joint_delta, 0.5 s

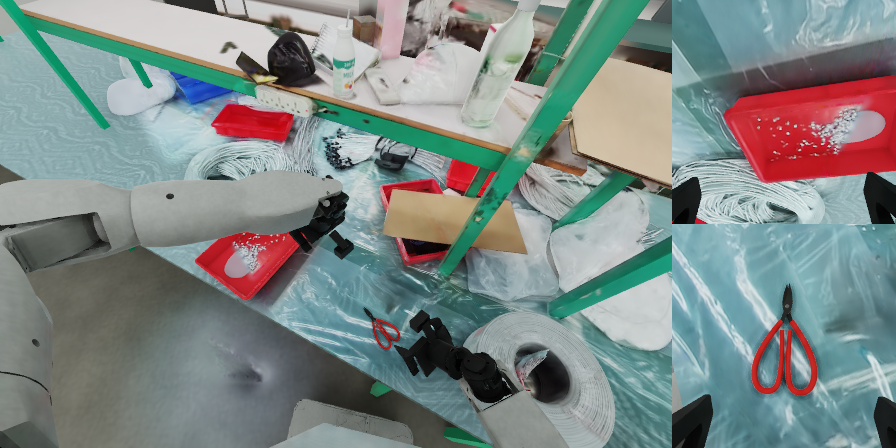R joints 21 -32 23 117 -1 -38 23, 355 -85 139, 43 52 -74, 77 -63 0, 88. L joints 67 51 -91 -107 -34 28 84, 530 209 277, 16 26 -95, -83 55 1, 89. Torso joints -146. Base. Head 12 54. Camera 147 71 886, 57 12 -81, 20 -98 0

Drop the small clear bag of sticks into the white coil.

R531484476537486512502501 L500500500500500500500501 B500500500
